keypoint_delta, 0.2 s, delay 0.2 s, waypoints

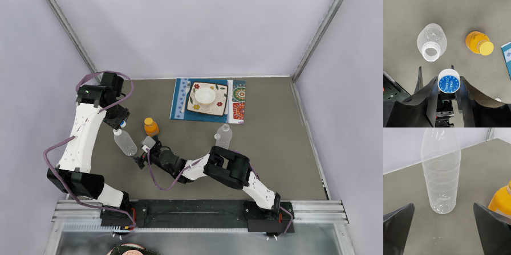R -267 849 384, -84 -1 54, 54 0 84, 85. L -312 702 434, -31 90 31, 53 -10 84, 29. Camera 964, -4 87 50, 100 4 0

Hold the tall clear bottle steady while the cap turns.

R499511499497510498504508505 L496504498474503476483492486
